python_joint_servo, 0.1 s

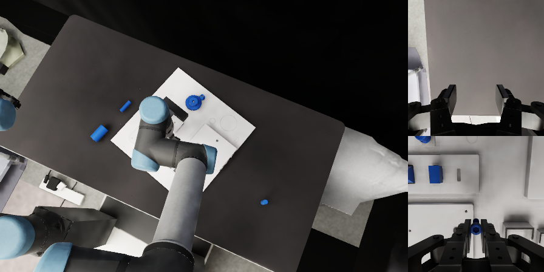R joints -167 -73 117 -133 -90 30, 465 -8 66, 0 0 -100, -29 -96 0, 11. L joints -165 -98 123 -115 -90 14, 350 480 185, 0 0 -100, 0 -100 0, 44. Camera 269 -231 1130, 22 9 -97, 39 -92 0
right.servo_j([-2.919, -1.279, 2.039, -2.330, -1.567, 0.518])
right.gripper.move(0.011)
left.servo_j([-2.886, -1.708, 2.144, -2.005, -1.570, 0.252])
left.gripper.move(0.044)

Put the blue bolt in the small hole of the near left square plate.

right.servo_j([-2.850, -1.270, 2.023, -2.324, -1.566, 0.587])
right.gripper.move(0.000)
